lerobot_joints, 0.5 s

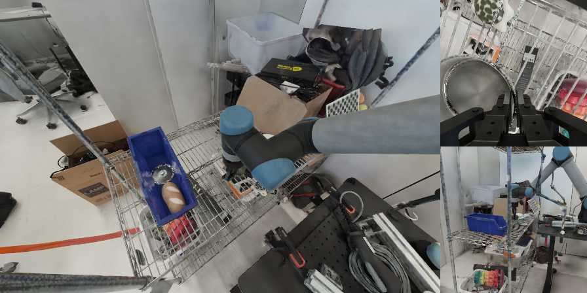R joints -180 -55 102 -141 -97 -208, 624 105 85, 6 -12 -99, -46 88 -14, 4. Camera 402 322 597, 53 -36 -76, -54 -84 2
{"j1.pos": -179.9, "j2.pos": -54.8, "j3.pos": 102.1, "j4.pos": -140.7, "j5.pos": -96.9, "j6.pos": -207.6, "grip.pos": 5}

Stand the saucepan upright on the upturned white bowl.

{"j1.pos": -182.5, "j2.pos": -54.7, "j3.pos": 100.7, "j4.pos": -139.8, "j5.pos": -97.0, "j6.pos": -207.6, "grip.pos": 1}
